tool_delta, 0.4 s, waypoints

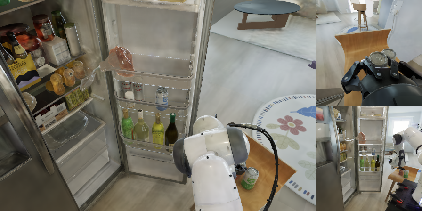R 444 1072 736, 81 53 25, 32 -4 -95, 67. Camera 1781, 0 67 74, 100 0 0

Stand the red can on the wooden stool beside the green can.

R488470528504504501460
